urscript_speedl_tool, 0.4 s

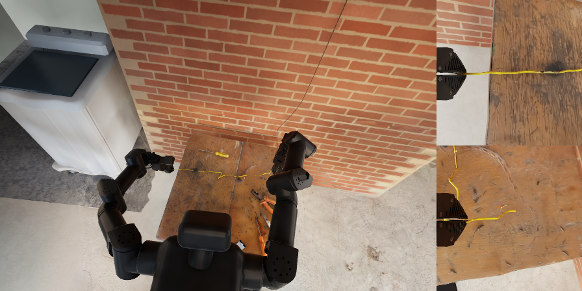R 355 1212 644, 1 100 0, 91 -1 -42, 2. L -259 1348 730, 33 91 26, -11 31 -95, 2. Camera 1323, 2 83 56, 100 -2 0

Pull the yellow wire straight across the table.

speedl(in_tool([0.002, 0.066, 0.000, 0.00, 0.00, 0.71]), a=5) # right
rq_move(255) # right
speedl(in_tool([-0.004, 0.000, -0.002, 0.00, -0.01, 0.00]), a=5) # left
rq_move(255) # left
